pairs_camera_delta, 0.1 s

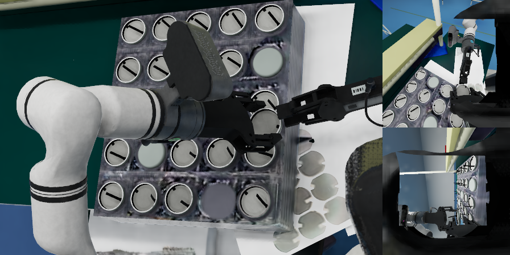R 136 -18 818, -91 25 33, 39 28 88, 30. L 98 -7 819, 73 4 68, 35 83 -43, 47. Camera 902, -40 -28 -87

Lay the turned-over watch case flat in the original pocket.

R: position x=+16 y=-4 z=-4 rotation rx=+0.0 ry=+0.3 rz=+0.0 grip=+1 | L: position x=-21 y=+24 z=+2 rotation rx=-0.1 ry=-0.1 rz=-0.1 grip=-7
